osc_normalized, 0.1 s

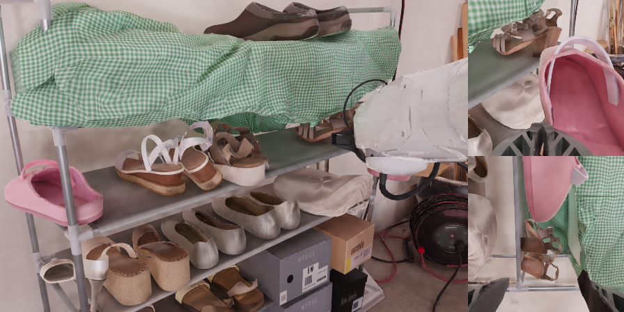R 213 -160 80, 99 15 0, 0 1 100, 56. L 285 48 97, 66 -67 -34, -71 -70 -1, 5. Camera -169 640 295, 81 -51 -29, -53 -85 1

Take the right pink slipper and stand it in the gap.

[0.000, 0.000, 0.000, 0.000, 0.000, 0.000, -0.25, 0.066, -0.148, -0.001, -0.004, 0.001, 0.014, 1.00]
